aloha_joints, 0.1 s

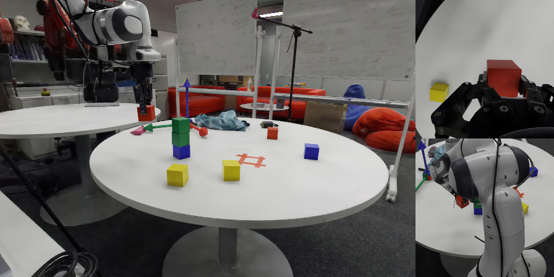R joints 15 11 -4 -122 -2 134 69, 565 104 181, 2 -3 -100, 84 54 0, 50. Camera 25 -567 324, 77 57 -28, 59 -81 1
[0.254, 0.197, -0.063, -2.121, -0.032, 2.346, 1.208, 0.56]

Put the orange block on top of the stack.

[0.243, 0.194, -0.096, -2.041, 0.019, 2.241, 1.356, 0.12]
